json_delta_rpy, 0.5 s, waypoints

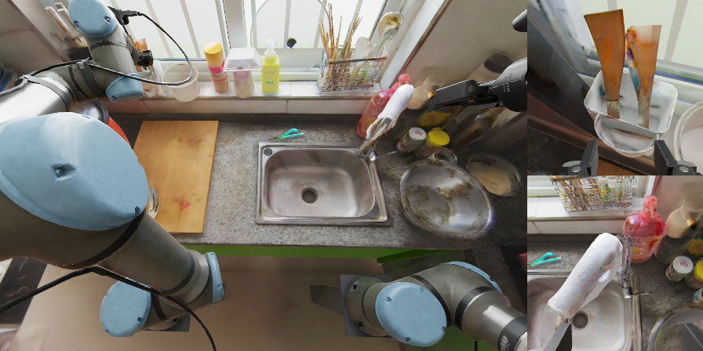R 376 -369 609, 52 1 -85, 0 -100 -1, 88. L 690 446 455, 56 29 -78, 35 -93 -9, 50. Camera 51 -1 941, 44 2 -90, 2 -100 -2

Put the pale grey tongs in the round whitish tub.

{"left": {"position": {"x": -214.9, "y": 13.0, "z": -132.4}, "rotation": {"roll": -9.3, "pitch": 30.9, "yaw": -5.3}}}
